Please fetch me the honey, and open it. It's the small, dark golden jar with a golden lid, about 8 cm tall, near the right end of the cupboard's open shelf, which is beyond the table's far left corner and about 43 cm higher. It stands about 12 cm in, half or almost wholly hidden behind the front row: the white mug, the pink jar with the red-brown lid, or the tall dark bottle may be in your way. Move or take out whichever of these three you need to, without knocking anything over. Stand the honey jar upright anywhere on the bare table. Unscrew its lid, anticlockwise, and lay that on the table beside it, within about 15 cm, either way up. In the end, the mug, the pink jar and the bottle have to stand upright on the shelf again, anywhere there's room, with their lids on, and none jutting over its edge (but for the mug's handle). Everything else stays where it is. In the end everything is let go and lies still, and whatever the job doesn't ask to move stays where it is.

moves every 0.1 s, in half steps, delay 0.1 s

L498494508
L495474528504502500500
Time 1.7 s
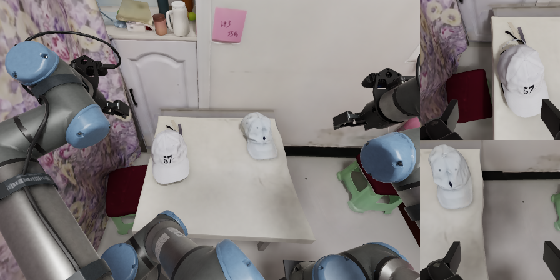C550 R609624364503589546600498497087 L423620372499587550600502499087

L489446560508506500500
L483420593512510501500
L482402627516512501500
L484392657520514499500
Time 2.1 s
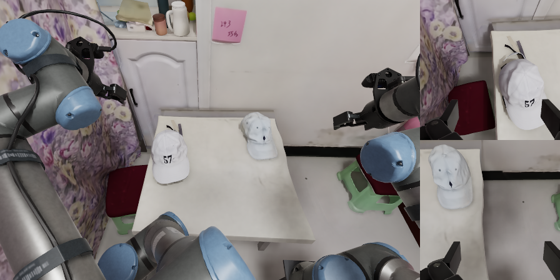C550 R609624364503589546600498497087 L421609384500584554600503495087

L493390686522516497500
L504394708522518497500
L521404727522520495500
L541418736524522495500
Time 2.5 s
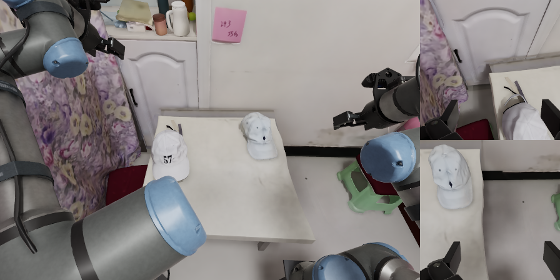C550 R609624364503589546600498497087 L420590418508576565599503485087

L559438739524524493500
L579460732524524493500
L593480721522524491500
L607496699520522491500
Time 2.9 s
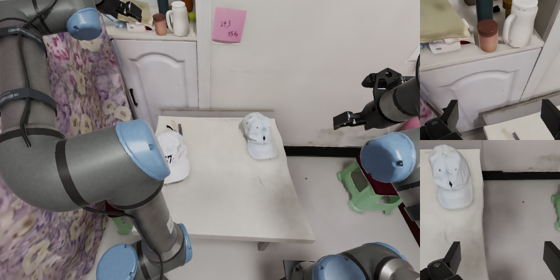C550 R609624364503589546600498497087 L431579461521565574596502471087

L610510673516522491500
L609518643514518491500
L597524613512516493500
L578522580510512494500
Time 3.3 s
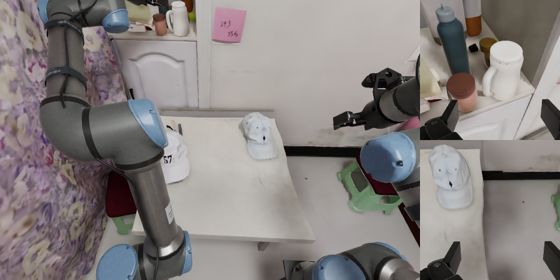C550 R609624364503589546600498497087 L450581491534555577591500460087

L550514546506508496500
L523506521
L506502506
hold
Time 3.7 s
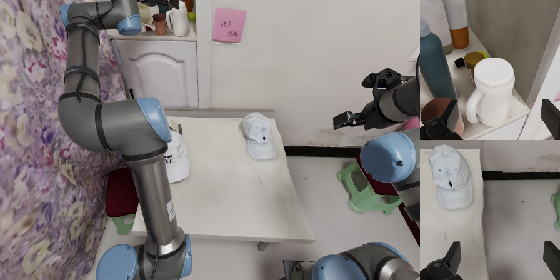C550 R609624364503589546600498497087 L458583499538551577590500456087

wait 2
L504504510500502500500
L512512533500506500500
L525526561500512500500
L534540580502518500500
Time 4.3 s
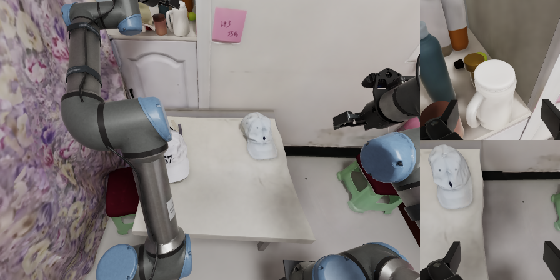C550 R609624364503589546600498497087 L460585505541551576588500453087

L538550578502518498500
L535550564502516498500
L526538539500510498500
L513518519500506500500
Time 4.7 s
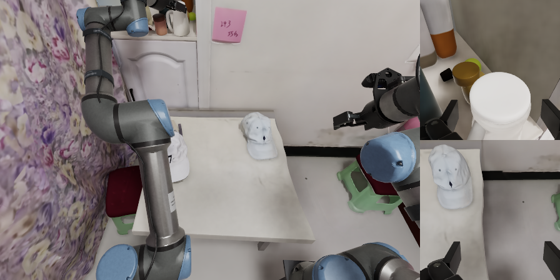C550 R609624364503589546600498497087 L466593517549550572583500444087

L504506504
hold
hold
hold
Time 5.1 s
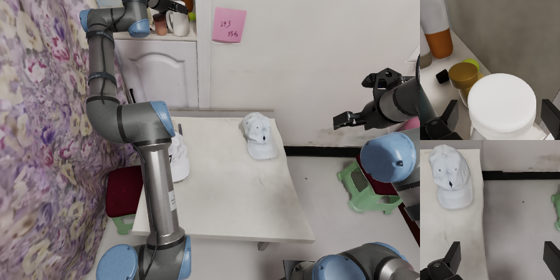C550 R609624364503589546600498497087 L466594517549550571583499444087

L502502500500500500460
L500502500500500500460
L500500498500500500460
L500494498502500500460
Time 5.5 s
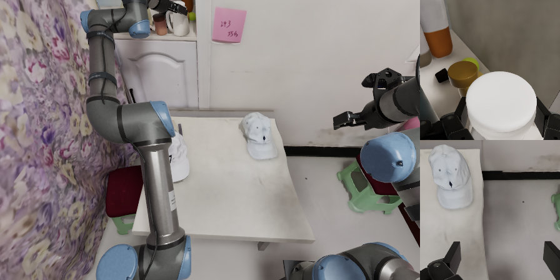C550 R609624364503589546600498497087 L467595517549550571582499443068

L500496498502500500460
L500496500502500500460
hold
hold
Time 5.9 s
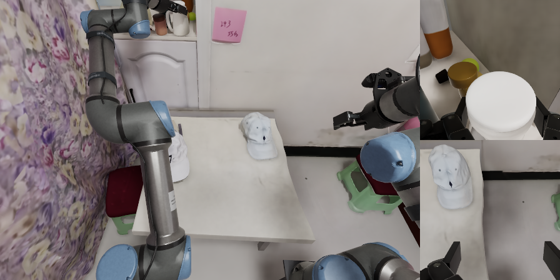C550 R609624364503589546600498497087 L467594517549550572582500443068

hold
hold
L496488496
L492474490
L478454465
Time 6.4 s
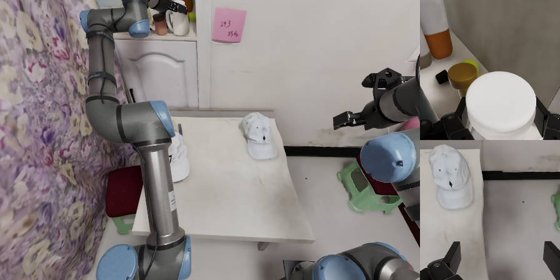C550 R609624364503589546600498497087 L466593517549550572582500443068

L465450444
L478438417
L501428406
L527428399
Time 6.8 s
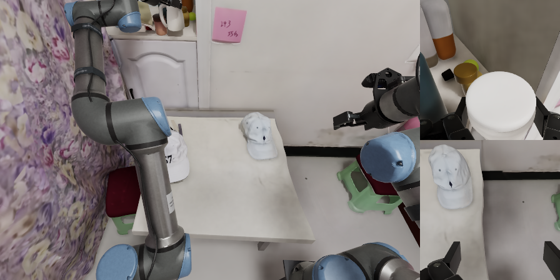C550 R609624364503589546600498497087 L463582504549550571582499443068

L535426398
L541428396
L545426394
L543432400
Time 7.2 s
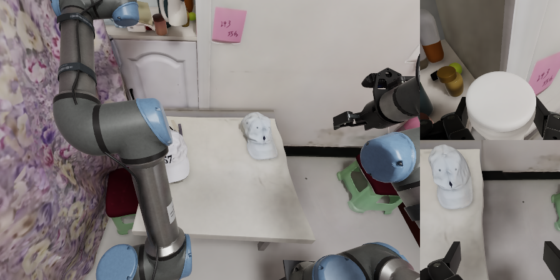C550 R609624364503589546600498497087 L468571488549550571583500443068

L543434402
L532448423
L525460441
L511480473
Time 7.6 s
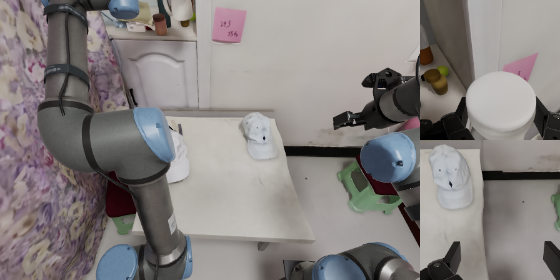C550 R609624364503589546600498497087 L475560472549550572582500443068

L507492488
hold
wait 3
L502510506498498502490
L505536520496496502490
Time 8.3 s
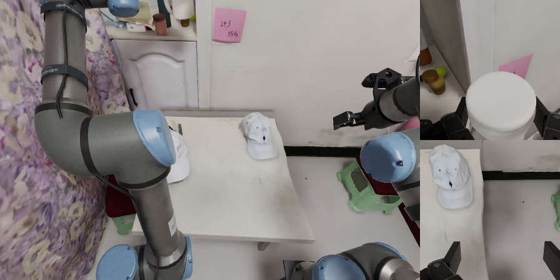C550 R609624364503589546600498497087 L476558469549550572583500444068

L510574541492490502490
L515614561490484502490
L524652573488476503490
L532682580488472505490
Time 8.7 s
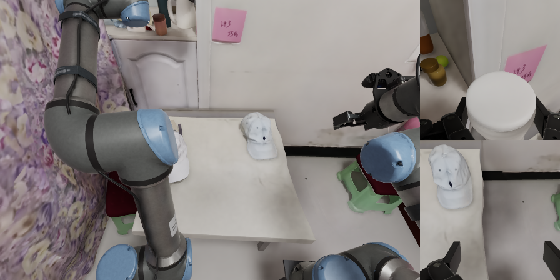C550 R609624364503589546600498497087 L478573477543554573586498450068

L542708576488468505490
L549726566488464505490
L558740547490460506490
L563746525494458506490
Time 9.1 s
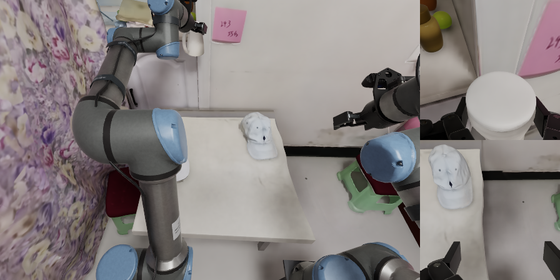C550 R609624364503589546600498497087 L486610490525561575595498469068

L564744501498458504490
L563734475500458504490
L556720451504458504490
L550702428508458504490
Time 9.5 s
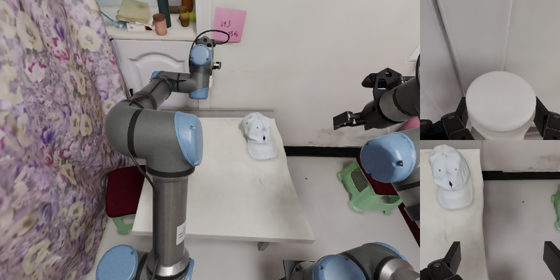C550 R609624364503589546600498497087 L497653489503562578600501495068

L540682412510460502490
L531656399512464501490
L521630397514468501490
L513604402514474501490
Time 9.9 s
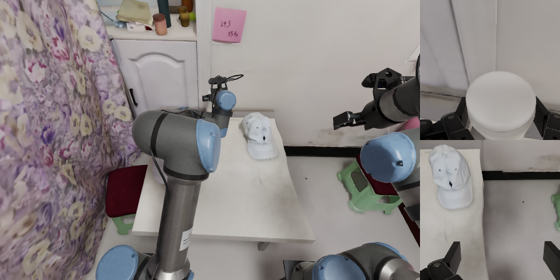C550 R609624364503589546600498497087 L505685474483557581598502520068

L506580414512478501490
L501558432510484500490
L500534456506490500490
L499514482
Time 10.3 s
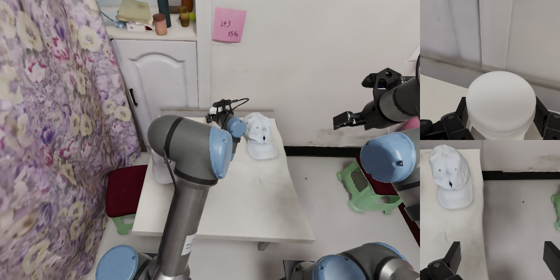C550 R609624364503589546600498497087 L506699459472550582595500533068

L498504494
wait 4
L500502500
L500504500
L500506500
L500504500
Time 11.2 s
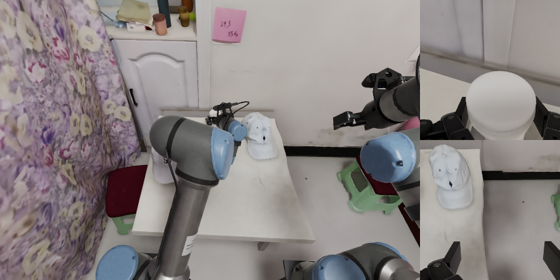C550 R609624364503589546600498497087 L506701458471550582594500534068

L500506500
L500506500
L500508500
L500506500
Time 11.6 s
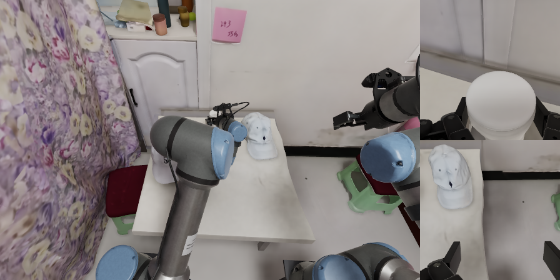C550 R609624364503589546600498497087 L506701458471550582594500534068

L500506500
L500506500
L500506500
L500506500
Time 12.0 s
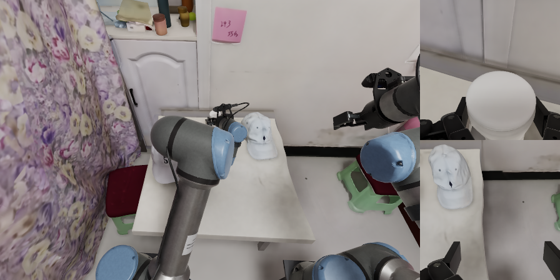C550 R609624364503589546600498497087 L506702457471550582594500534068

L500506500
L500508500
L500508500
L500500500
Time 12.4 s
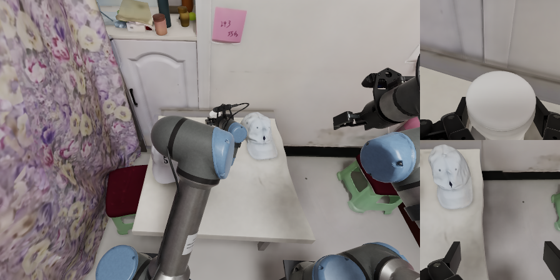C550 R609624364503589546600498497087 L506702458471550582594500534068

hold
L500498500
hold
hold
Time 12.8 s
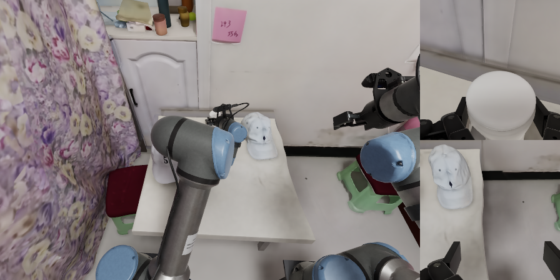C550 R609624364503589546600498497087 L506702458471550582594500534068

L500498500502500500520
L500498500502500500520
L505488484502500500520
L512484469498500500513
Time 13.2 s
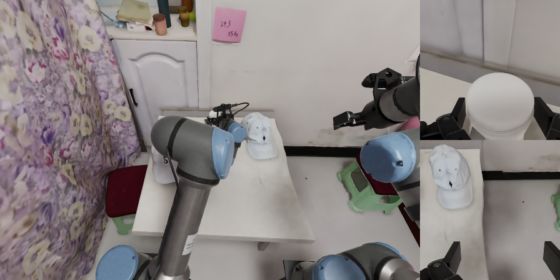C550 R609624364503589546600498497087 L506702457471549582594500534080

L521460443
L525446429
L500422452500504500500
L475410487500506500500
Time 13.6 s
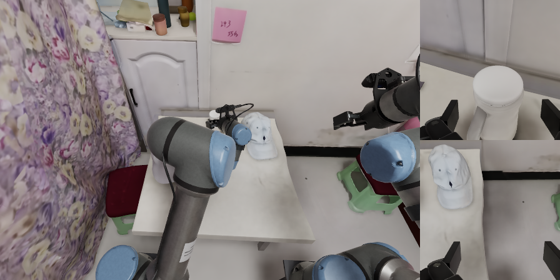C550 R609624364503589546600498497087 L509695448471550582594500534087

L447400527498510500500
L438406543498510500500
L429408557498512500500
L429408559498510498500
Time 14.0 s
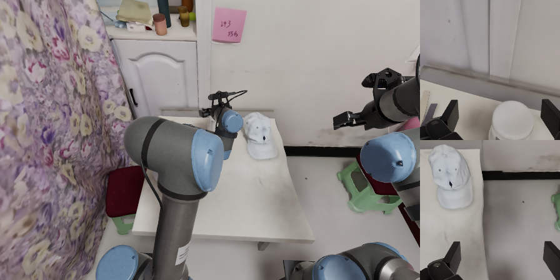C550 R609624364503589546600498497087 L500678452476551583596500528087

L429406559498510498489
L429406557498510498489
L431406557498512500490
L429406557498512500500
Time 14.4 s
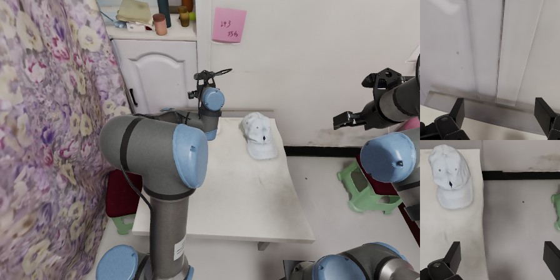C550 R609624364503589546600498497087 L487661462482553583598500521076

L431404559498512500500
L429406559500510500500
L431406557500510500500
L429406557498510500500
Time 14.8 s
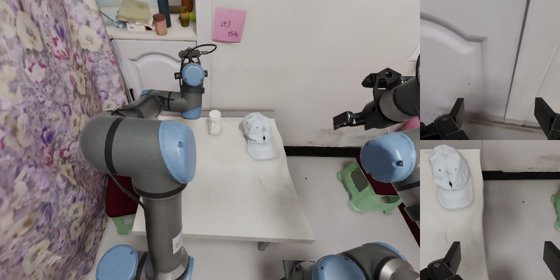C550 R609624364503589546600498497087 L475644473488554584599500514076

L429404557498512500500
L429404557498510500500
L429406557498510500500
L429408557498510500500
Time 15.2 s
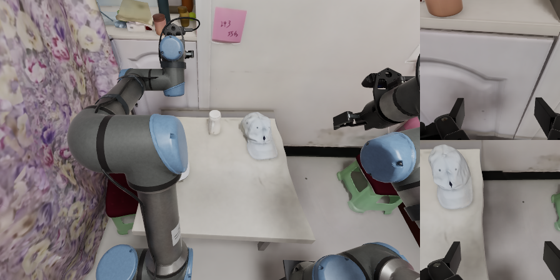C550 R609624364503589546600498497087 L462627483494555583600500508076

L429412559498512500500
L429412559498512500500
L431414557498510500500
L433416555498510500500
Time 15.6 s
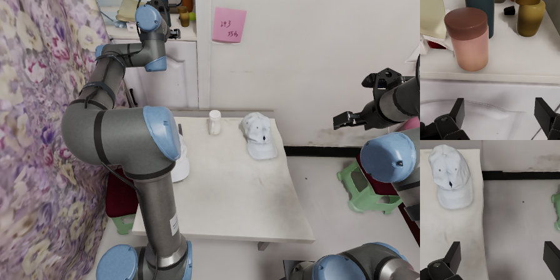C550 R609624364503589546600498497087 L449610493500556583600500501076

L448438544498508500500
L460454532498506500500
L481480515
L492492508
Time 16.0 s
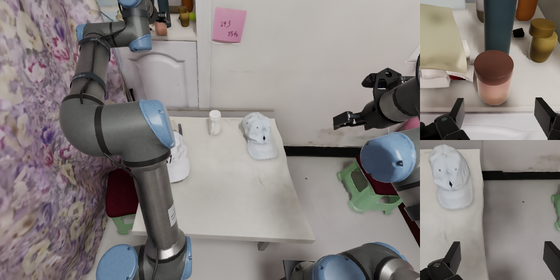C550 R609624364503589546600498497087 L440598501504557582600499496076

L500504502
hold
L500504502
hold
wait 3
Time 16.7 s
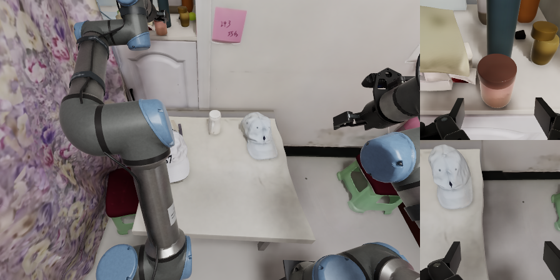C550 R609624364503589546600498497087 L440599501504557582600499496076

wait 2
L501512522
L503542570
L505572610
L507572600
L505540552
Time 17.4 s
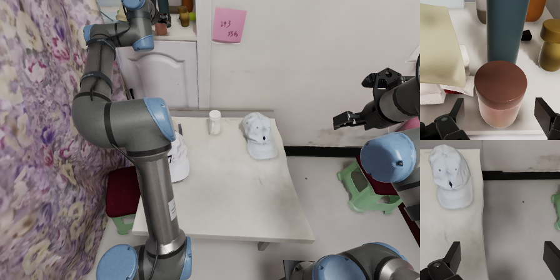C550 R609624364503589546600498497087 L440607514504557582600500496076

L503510514
hold
hold
hold
L500498500500500500460
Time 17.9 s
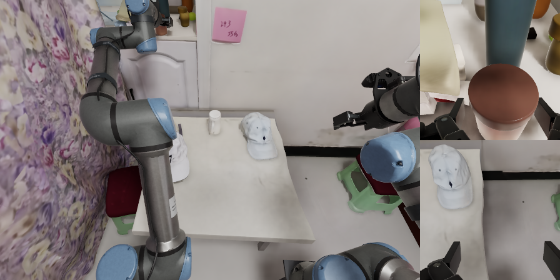C550 R609624364503589546600498497087 L441611518504557582600500496076

L500498500500500500460
L500498500500500500460
L500500500500500500460
L500500500500500500460
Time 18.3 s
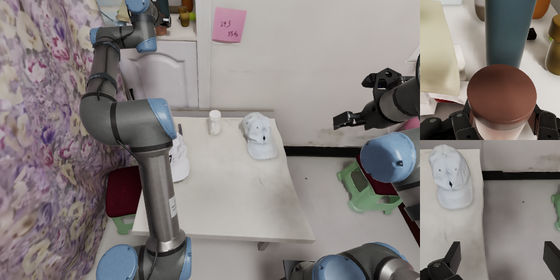C550 R609624364503589546600498497087 L441610518504557582600500496056

L500500500500500500460
L500500500500500500460
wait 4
L500488494
L501474488
L500456462
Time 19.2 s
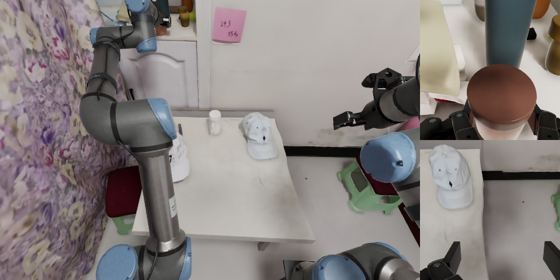C550 R609624364503589546600498497087 L441610517504558582600499496056

L499444440
L510438416
L520434409
L533432403
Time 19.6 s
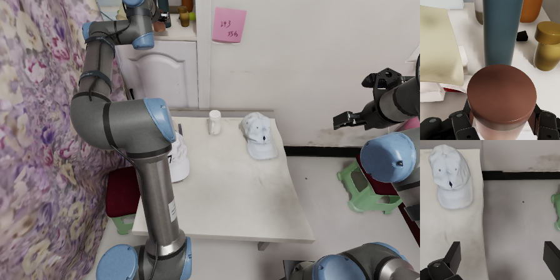C550 R609624364503589546600498497087 L442601507504558582600499496056

L539432404
L541430402
L541432402
L539432402
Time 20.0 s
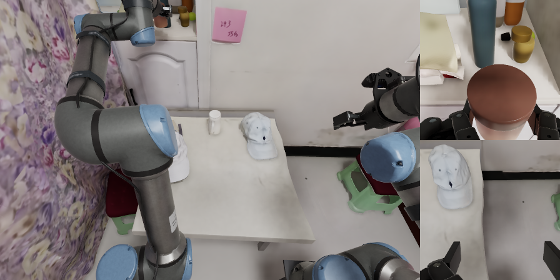C550 R609624364503589546600498497087 L448589489504557582600500496056

L539432402
L539432402
L541434402
L538436408
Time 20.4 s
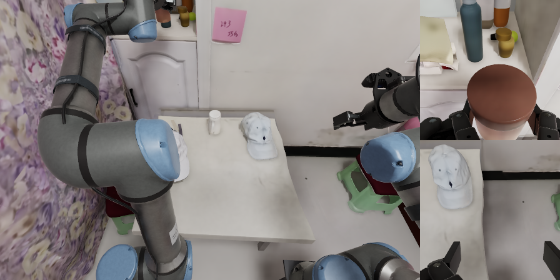C550 R609624364503589546600498497087 L456577472504557582600500496056

L536438410
L527452429
L523464447
L511484475
